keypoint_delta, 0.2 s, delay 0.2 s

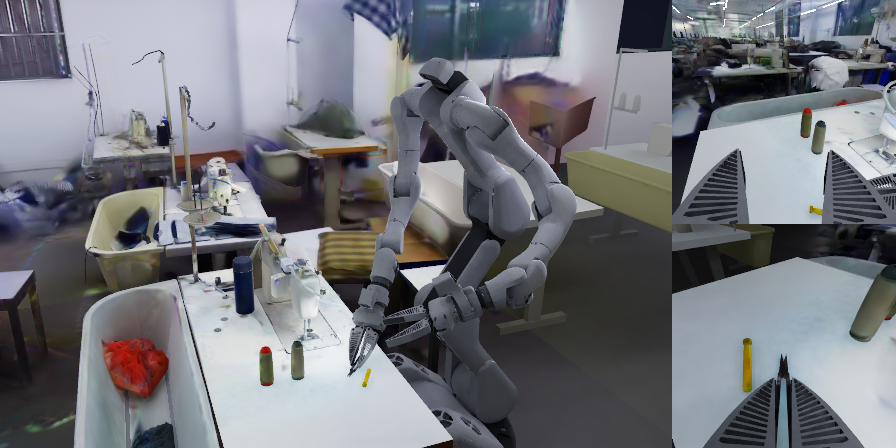R 59 974 1489, -30 65 -70, -92 -1 39, 15. L 137 779 1331, -93 38 0, 0 0 100, 97. Camera 992, 0 34 94, 100 0 0

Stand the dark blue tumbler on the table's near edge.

R499499499520499491478499509 L500500500500500504500500495
